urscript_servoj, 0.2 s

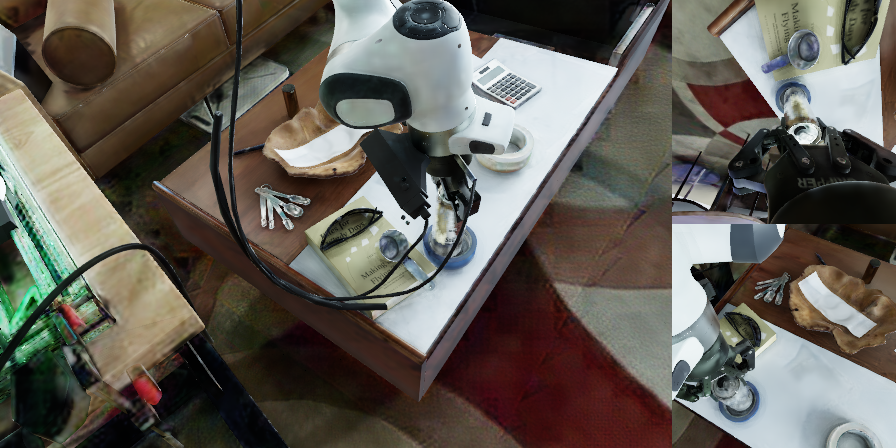R joints -23 68 -2 -94 29 173 -34, 569 -300 129, 18 -5 -98, 33 94 1, 53. Camera 158 -594 721, 33 53 -78, 76 -64 -11
servoj([-0.4058, 1.1922, -0.0280, -1.6428, 0.5021, 3.0212, -0.5865])
rq_move(102)

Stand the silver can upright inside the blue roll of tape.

servoj([-0.4025, 1.1976, -0.0275, -1.6439, 0.5038, 3.0516, -0.5879])
rq_move(17)
